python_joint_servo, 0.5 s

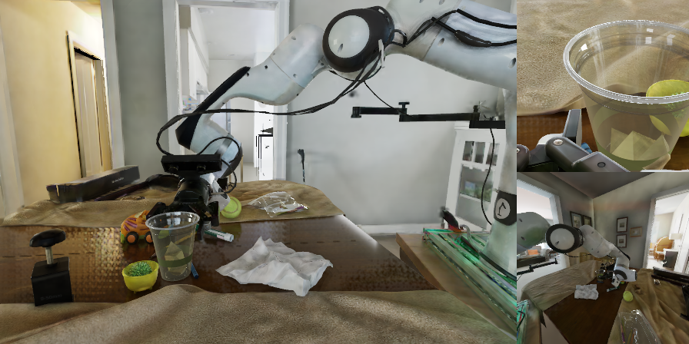R joints -16 63 0 -73 60 87 42, 646 58 67, -12 94 -31, 99 12 -2, 88. Camera 405 545 282, 16 -97 -17, -99 -16 0
arm.servo_j([-0.286, 1.098, -0.002, -1.272, 1.044, 1.526, 0.735])
arm.gripper.move(0.088)

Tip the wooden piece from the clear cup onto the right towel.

arm.servo_j([-0.256, 1.049, 0.000, -1.369, 1.057, 1.601, 0.692])
